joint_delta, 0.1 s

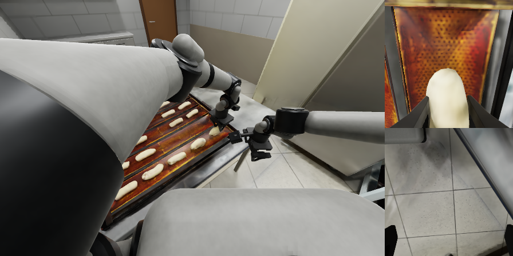R joints -55 74 -73 -140 -7 57 -57, 361 -192 123, 3 -2 -100, 100 -1 3, 89. L joints -86 -12 -98 -47 95 58 -11, 498 -78 118, 4 -6 -100, -81 -59 0, 30. Torso joints 680. Base. Camera 64 59 568, 69 0 -72, 0 -100 0

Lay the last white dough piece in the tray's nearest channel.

L512489500516492500497499 B500500500
